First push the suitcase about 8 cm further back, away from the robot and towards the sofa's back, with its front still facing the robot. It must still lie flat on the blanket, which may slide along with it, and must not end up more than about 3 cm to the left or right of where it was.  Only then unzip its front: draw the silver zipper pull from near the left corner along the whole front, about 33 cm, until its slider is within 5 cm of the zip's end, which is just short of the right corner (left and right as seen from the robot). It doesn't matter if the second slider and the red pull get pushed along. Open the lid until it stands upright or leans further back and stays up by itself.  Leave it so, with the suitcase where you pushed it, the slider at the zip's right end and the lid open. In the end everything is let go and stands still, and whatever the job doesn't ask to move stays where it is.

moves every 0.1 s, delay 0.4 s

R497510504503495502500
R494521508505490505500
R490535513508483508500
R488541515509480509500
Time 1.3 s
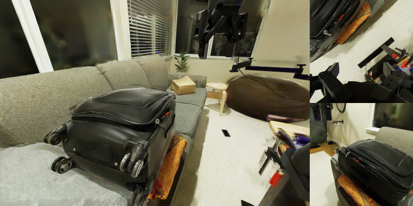C524 R546508343502600498593499536085

R488545517510478510500
R488545517510479510500
R488545516510479510500
R488545515510479510500
R488547515510479510500
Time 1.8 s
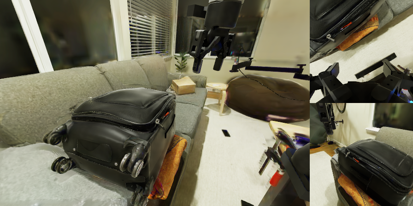C524 R541520348490599508583504555085

R488548516510479510500
R488553515510480510500
R489556515509482510500
R490561512508486509500
R490561510506489509500
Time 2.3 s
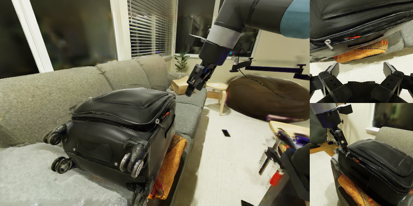C524 R535540356469593518559504580085

R492562506505493508500
R494561505503496508500
R495560503503499507500
R495558503502500506500
R496546501501500505500
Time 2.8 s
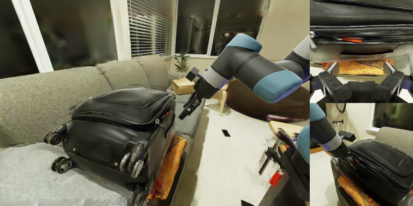C524 R530562362452585521539500592085

R498535501500500504500
R499517500
R500508499
hold
hold
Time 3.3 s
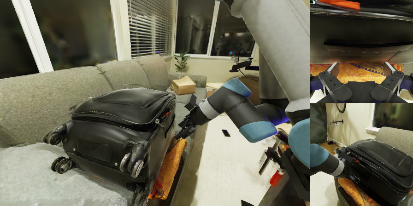C524 R526589364441577523536499593085

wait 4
R494501502
R487501505
R482500507
R482499508
R486499507
R488499507
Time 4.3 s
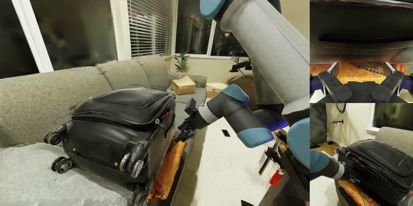C524 R525592365440577523536500593085

R489499507
R487497509
R486497511
R485496511501499500500
R485497512
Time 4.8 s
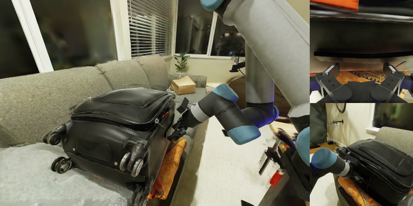C524 R519593367440577522536501593085

R485496511502498501500
R485496512
R484495512
R484496511
R484496511501498501500
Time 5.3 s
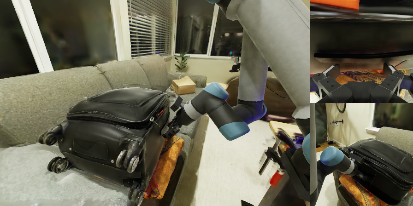C524 R513593371441578522535501594085

R484496511
R484495511
R484495510
R484495509501498501500
R490494504
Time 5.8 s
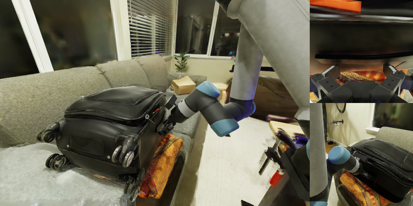C524 R508593376440577522534500594085

R497493500
R504491494
R507490492
R505492494
R502495498
